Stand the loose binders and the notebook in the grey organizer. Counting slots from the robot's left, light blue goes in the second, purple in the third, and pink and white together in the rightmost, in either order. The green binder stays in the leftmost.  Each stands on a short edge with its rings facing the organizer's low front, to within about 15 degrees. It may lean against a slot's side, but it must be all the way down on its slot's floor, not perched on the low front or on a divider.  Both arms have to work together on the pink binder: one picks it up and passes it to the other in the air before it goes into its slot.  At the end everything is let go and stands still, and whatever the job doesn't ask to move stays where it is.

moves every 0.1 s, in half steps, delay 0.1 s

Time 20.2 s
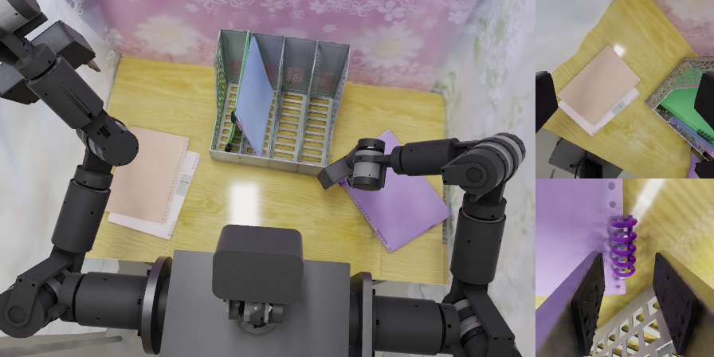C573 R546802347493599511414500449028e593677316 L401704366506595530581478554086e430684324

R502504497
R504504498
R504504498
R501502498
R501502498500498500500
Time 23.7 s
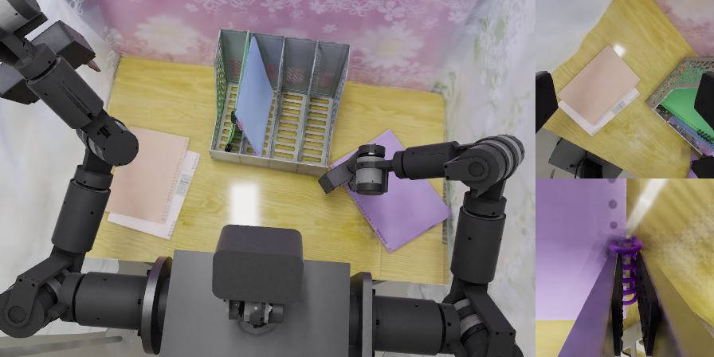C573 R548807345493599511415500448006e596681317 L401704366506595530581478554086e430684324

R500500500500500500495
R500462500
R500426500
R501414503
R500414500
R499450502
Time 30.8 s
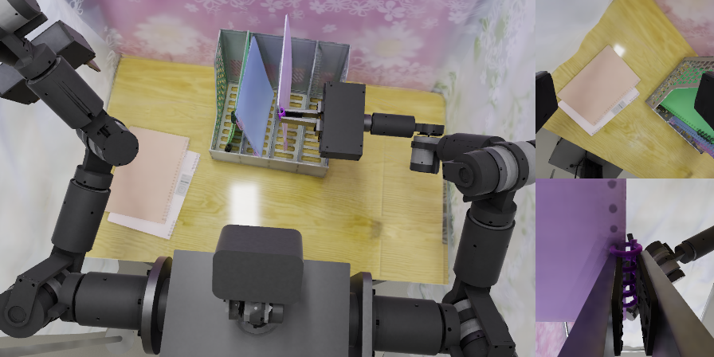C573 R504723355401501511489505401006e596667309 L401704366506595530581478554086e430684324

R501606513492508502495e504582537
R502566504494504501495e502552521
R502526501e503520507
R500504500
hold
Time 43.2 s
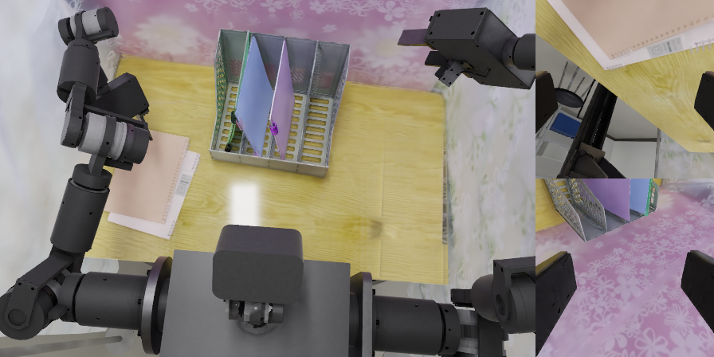C573 R558663358452572550422439513065e591632257 L415766351522583449570523567086e416680329

L526546459493514507500e499484497
L529544459494518508500e499486497
L529542459498522506500e501486496
L528534463499522504500e502486497
L526526469501520503500e502490497
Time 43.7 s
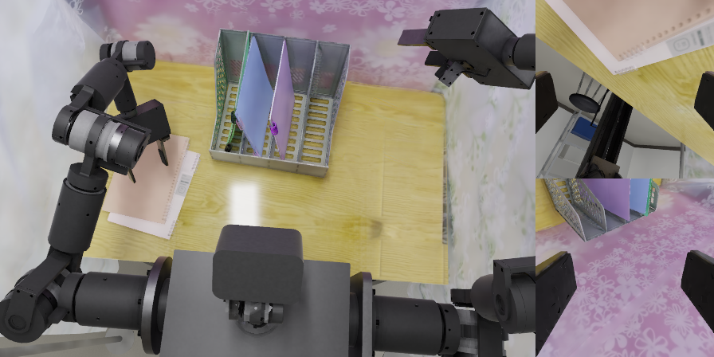C573 R558663358452572550422439513065e591632257 L422777341510582444578529556086e416676328

L520520478502518501500e502492497
L514512487502512501500e501494498
L503504495e501496498
hold
hold
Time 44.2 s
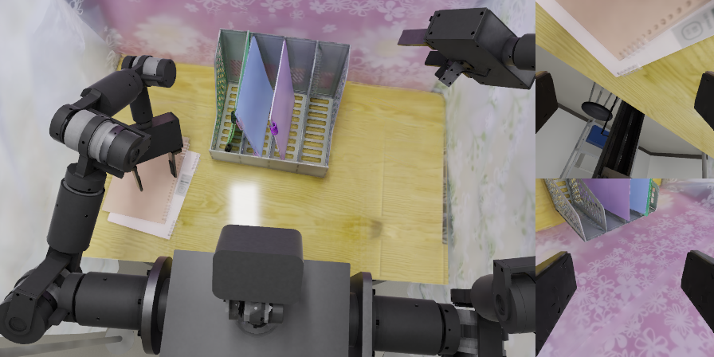C573 R558663358452572550422439513065e591632257 L426781336503583444583530548086e416675328

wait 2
L496508495500504500500e496500502
L488526482499516497500e487500505
L481544465501534491500e474498509
L482556456505548486500e464496509
L495558455508560481500e460498511
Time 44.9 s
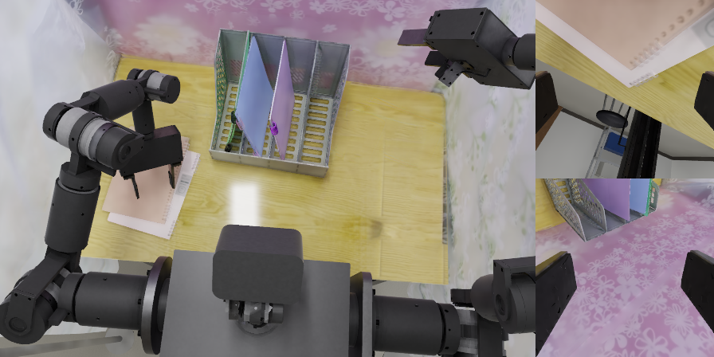C573 R558663358452572550422439513065e591632257 L423788331495583445591526531086e413675329

L513554460511566474500e462500510
L531542470513564468500e465500508
L536528479511552471500e472500505
L525514488506532480500e483500503
L512504496503512492500e493500500
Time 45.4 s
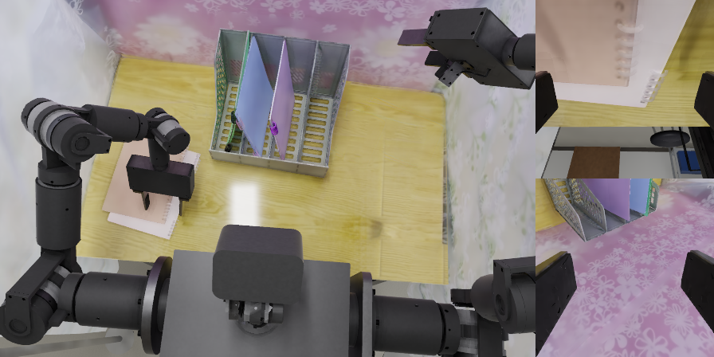C573 R558663358452572550422439513065e591632257 L428799322490590457598502481086e404675331

hold
hold
hold
hold
L499502502500500500460
L499504502500500500460
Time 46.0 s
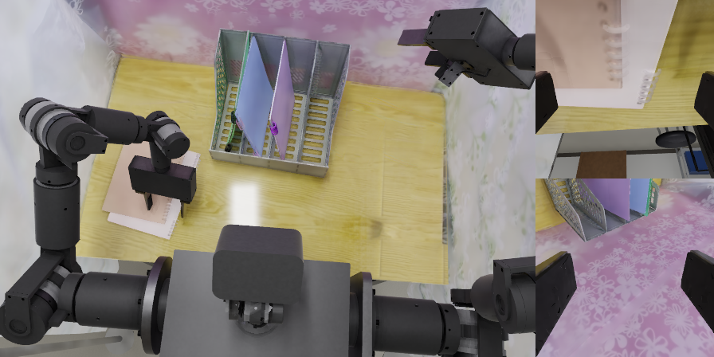C573 R558663358452572550422439513065e591632257 L429800322491591459597500477074e403675331

L499504502500500500465
L499504502500500500478
L499504502500500500492
L499506502e487510505
L499506502e485512507
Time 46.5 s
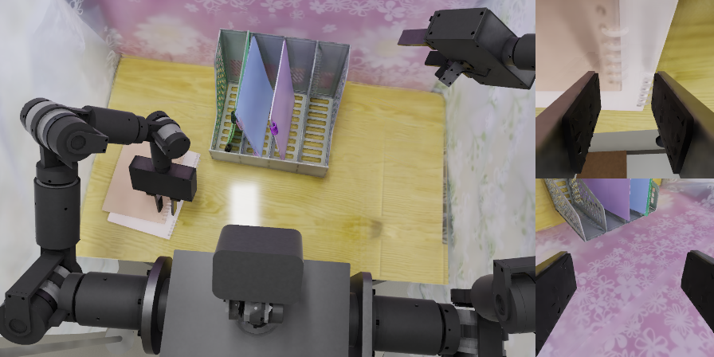C573 R558663358452572550422439513065e591632257 L429800322490591459597500477030e403676331

L499504502
L499504502
L499504502
L500504500
L500506500
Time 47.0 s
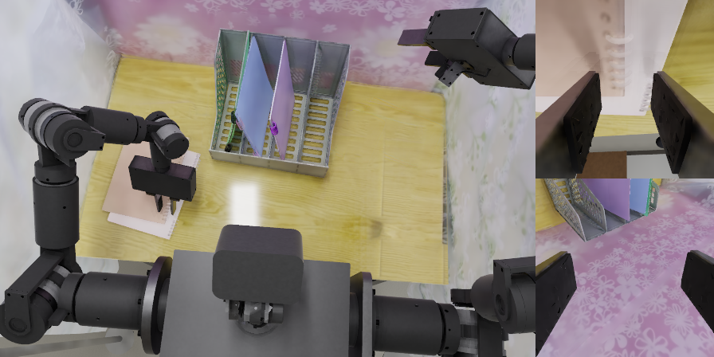C573 R558663358452572550422439513065e591632257 L429801322491591459597500477029e401677332

L500506500
L500504500
L500504500
L500506500e489510505
L499506502e488510506
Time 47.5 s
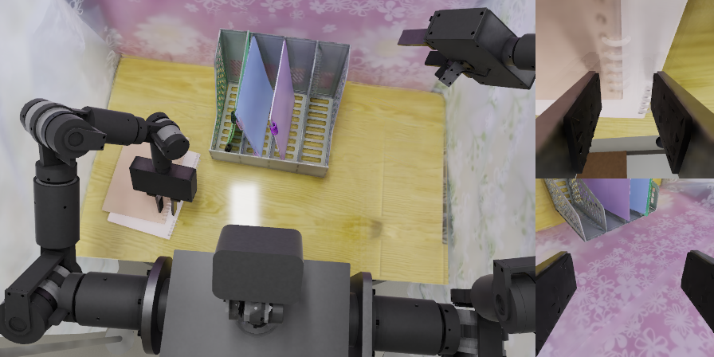C573 R558663358452572550422439513065e591632257 L429803322491591459597500477029e401678333

L499504502
L500504500
L500506500
L500506500
L500504500
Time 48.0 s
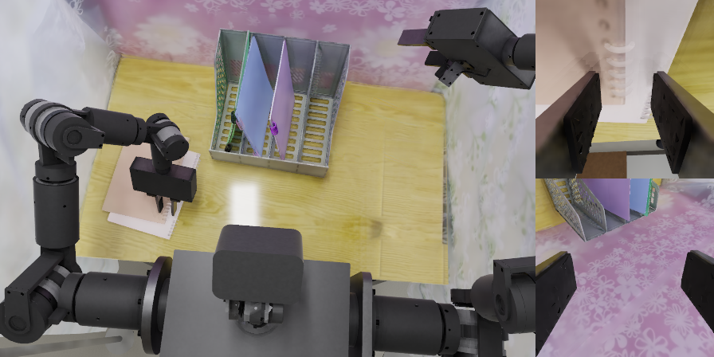C573 R558663358452572550422439513065e591632257 L429804322491590458597500477029e400680334

L500504500
L500504500
L500506500
L499506502
L499504502
